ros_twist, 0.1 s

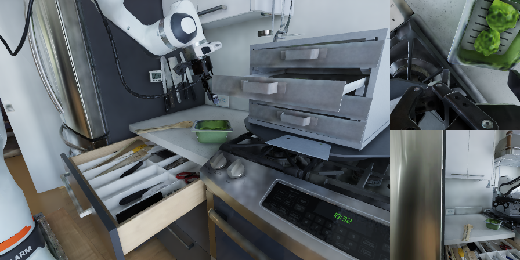R 658 -8 180, 23 -17 -96, 60 80 0, 75. Camera 60 -500 339, 66 67 -33, 69 -72 -7

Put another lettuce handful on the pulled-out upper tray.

twist: {linear: {x: 0.046, y: 0.030, z: -0.112}, angular: {x: 0.01, y: 0.02, z: -0.07}}
gripper: {position: 0.075}
